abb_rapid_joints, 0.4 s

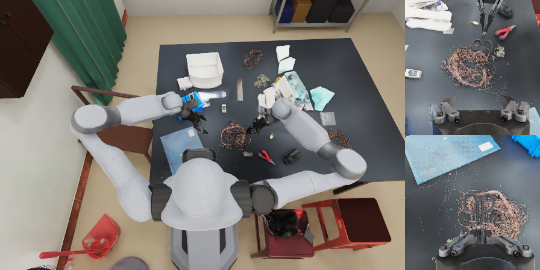R joints -133 -15 95 102 36 -27 -68, 421 -269 140, 7 42 -90, 99 -15 1, 9. L joints -64 -58 101 -104 -87 26 29, 439 -39 200, 3 -54 -84, -100 -7 0, 82. Camera -142 -8 1231, 46 -1 -89, -4 -100 -1
T_ROB_R: MoveAbsJ [-133.0,-15.1,95.2,102.4,36.3,-26.7,-68.5], vmax, fine, tool0;
T_ROB_R: g_MoveTo 9.2;
T_ROB_L: MoveAbsJ [-63.8,-57.6,100.7,-104.2,-86.8,25.8,28.7], vmax, fine, tool0;
T_ROB_L: g_MoveTo 82.1;

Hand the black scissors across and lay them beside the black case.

T_ROB_R: MoveAbsJ [-131.7,0.3,94.2,100.4,31.1,-25.9,-71.1], vmax, fine, tool0;
T_ROB_R: g_MoveTo 0.0;
T_ROB_L: MoveAbsJ [-69.4,-47.7,106.7,-103.8,-78.2,23.0,39.6], vmax, fine, tool0;
T_ROB_L: g_MoveTo 83.3;
